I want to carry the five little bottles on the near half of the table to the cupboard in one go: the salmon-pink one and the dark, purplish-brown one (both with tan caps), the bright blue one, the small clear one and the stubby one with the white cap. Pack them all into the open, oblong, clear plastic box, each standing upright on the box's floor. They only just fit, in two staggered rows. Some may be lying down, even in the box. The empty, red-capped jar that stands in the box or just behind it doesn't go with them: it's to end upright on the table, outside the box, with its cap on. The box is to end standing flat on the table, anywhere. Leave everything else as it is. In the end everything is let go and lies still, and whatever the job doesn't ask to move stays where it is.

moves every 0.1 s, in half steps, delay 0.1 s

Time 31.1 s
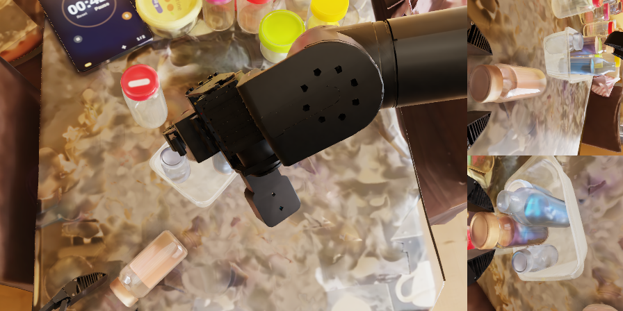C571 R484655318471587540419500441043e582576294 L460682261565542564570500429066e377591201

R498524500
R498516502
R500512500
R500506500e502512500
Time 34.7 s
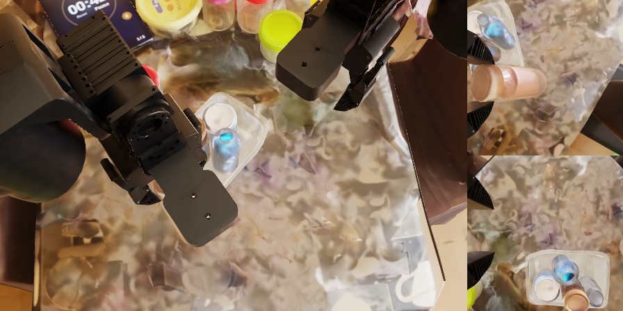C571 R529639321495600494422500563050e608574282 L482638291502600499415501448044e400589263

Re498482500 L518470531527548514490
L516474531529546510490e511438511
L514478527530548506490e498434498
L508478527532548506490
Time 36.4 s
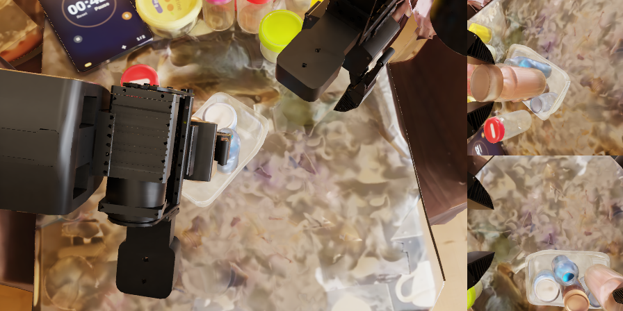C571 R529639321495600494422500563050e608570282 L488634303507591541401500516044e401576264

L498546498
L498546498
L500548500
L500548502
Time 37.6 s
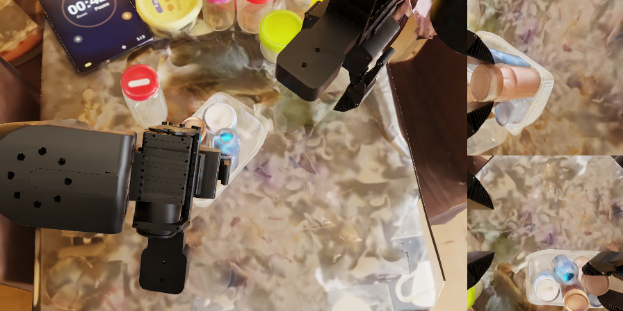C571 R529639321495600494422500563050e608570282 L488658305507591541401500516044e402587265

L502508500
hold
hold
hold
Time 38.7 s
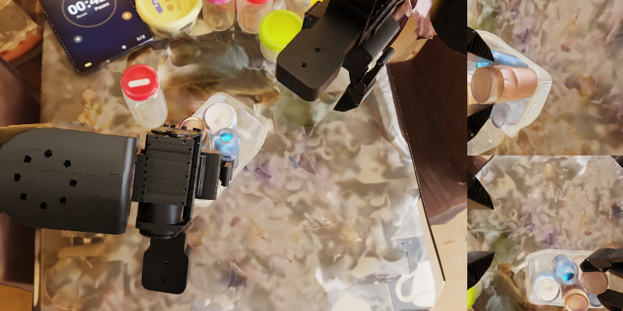C571 R529639321495600494422500563050e608570282 L489659305507591541401500516050e402588265

L500484500
L500468500
L482436501
L464416498
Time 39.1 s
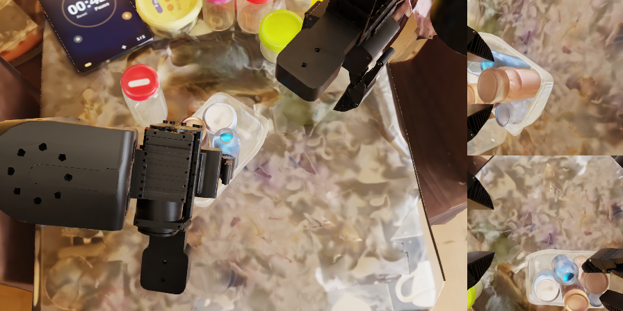C571 R529639321495600494422500563050e608570282 L488655304507591540401501516051e401586264

L452420503
L448434501
L458456499
L472470500
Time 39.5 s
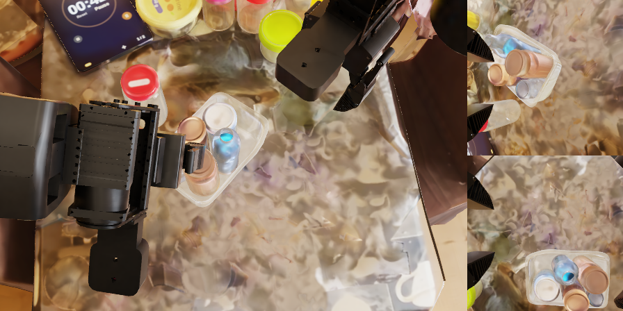C571 R529639321495600494422500563050e608570282 L479642304507591540401500515051e394579258

L486484499
L496492502
hold
hold
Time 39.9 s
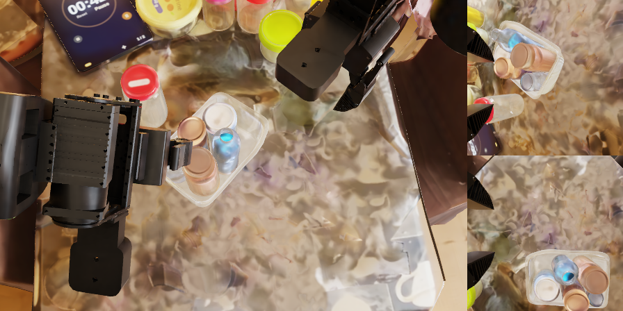C571 R529639321495600494422500563050e608570282 L476639303507591541401500515051e392578255

hold
hold
hold
hold
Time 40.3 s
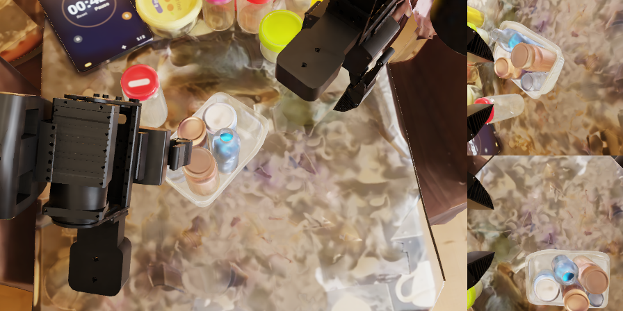C571 R529639321495600494422500563050e608570282 L476639304507591541401500515051e392578255

hold
hold
hold
hold
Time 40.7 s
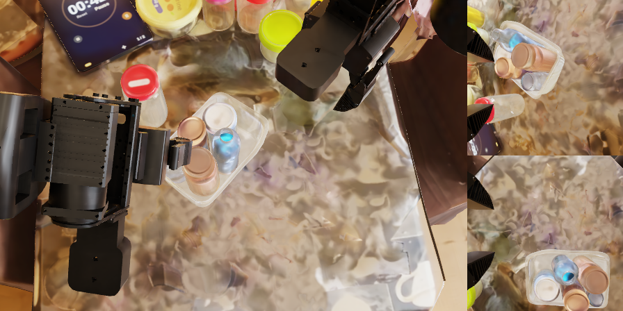C571 R529639321495600494422500563050e608570282 L476639304507591541401500515051e392578255

hold
hold
hold
hold
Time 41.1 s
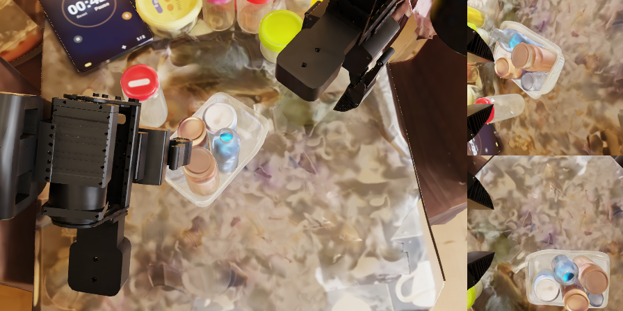C571 R529639321495600494422500563050e608570282 L476639304507591541401500516051e392578255

done
